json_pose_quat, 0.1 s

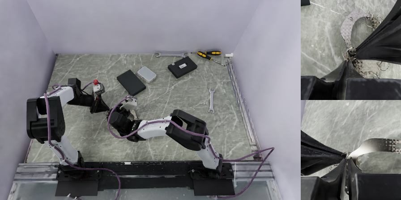R 285 166 83, 89 32 -33, 6 -79 -61, 3. L 300 198 74, 12 -88 -46, -92 -27 27, 2. Camera -175 7 957, 51 -3 -86, -1 -100 3
{"right": {"position": [0.285, 0.166, 0.083], "rotation": [0.288, -0.804, 0.142, -0.500], "gripper": 0.003}, "left": {"position": [0.300, 0.198, 0.074], "rotation": [0.397, 0.723, -0.455, 0.336], "gripper": 0.002}}

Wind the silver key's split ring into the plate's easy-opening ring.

{"right": {"position": [0.284, 0.163, 0.080], "rotation": [0.327, -0.795, 0.183, -0.477], "gripper": 0.000}, "left": {"position": [0.300, 0.197, 0.077], "rotation": [0.410, 0.700, -0.442, 0.383], "gripper": 0.000}}
